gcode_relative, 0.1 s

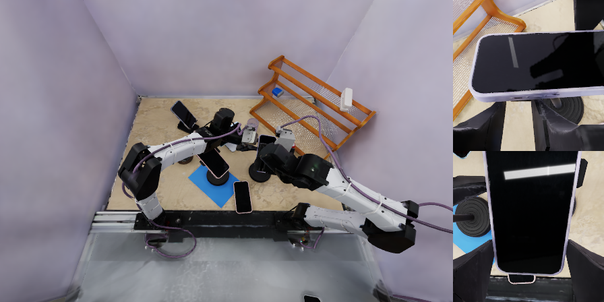R 189 -145 227, 72 8 -69, -7 -98 -18, 75. L 271 -124 216, -13 -96 -26, -93 21 -30, 26. Camera -108 12 855, 48 0 -88, 0 -100 1

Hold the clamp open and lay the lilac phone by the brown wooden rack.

T1 G91 G1 X-4.3 Y-12.1 Z3.8 A-0.1 B0.6 C0.7 S34.3
T2 G91 G1 X-0.2 Y0.7 Z0.1 A0.0 B0.0 C0.0 S0.0
